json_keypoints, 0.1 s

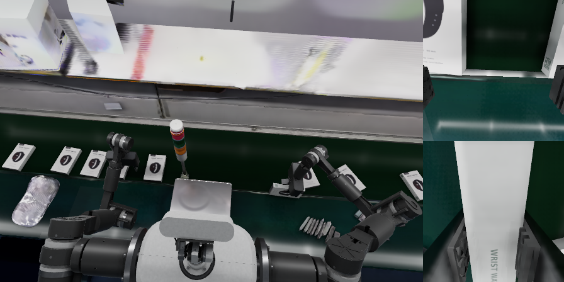R 436 -416 95, -3 2 -100, 100 -4 -3, 23. L 483 436 93, -1 0 -100, 4 -100 0, 80. Camera -94 -28 1303, 55 2 -84, 7 -100 2
{"right": {"points": [439.7, -418.5, 214.8, 414.5, -415.0, 95.6, 457.3, -416.7, 94.2]}, "left": {"points": [483.6, 435.6, 213.3, 484.5, 386.0, 93.1, 480.9, 486.0, 93.5]}}

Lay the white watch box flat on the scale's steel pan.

{"right": {"points": [446.5, -421.1, 224.5, 426.7, -407.5, 106.5, 446.4, -410.6, 104.5]}, "left": {"points": [483.6, 435.4, 213.2, 484.5, 386.0, 93.0, 481.0, 485.9, 93.5]}}
